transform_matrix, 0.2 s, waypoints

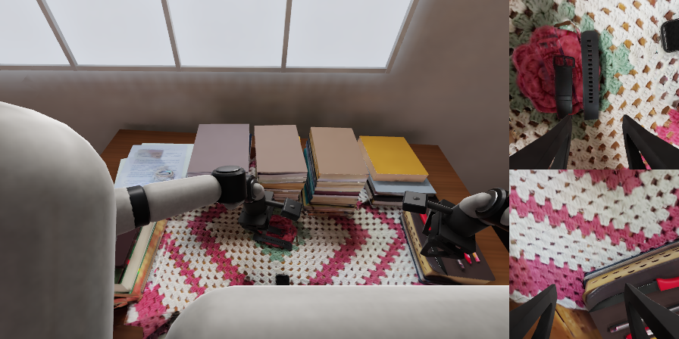R 340 -336 149, 8 15 -99, 87 -49 0, 57. L 416 34 83, -7 -23 -97, -96 29 0, 43. Base. Camera 61 61 672, 69 0 -72, 0 -100 0
right matrix: 0.486 0.870 0.082 0.340 0.857 -0.493 0.152 -0.336 0.172 -0.003 -0.985 0.149; gripper: 0.057
left matrix: -0.279 -0.958 -0.067 0.416 -0.930 0.287 -0.230 0.034 0.239 -0.002 -0.971 0.083; gripper: 0.043
base: 0.000 0.000 0.000

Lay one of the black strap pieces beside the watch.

right matrix: 0.486 0.870 0.085 0.341 0.857 -0.493 0.151 -0.337 0.173 -0.001 -0.985 0.150; gripper: 0.059
left matrix: -0.279 -0.958 -0.067 0.416 -0.930 0.287 -0.229 0.034 0.239 -0.002 -0.971 0.083
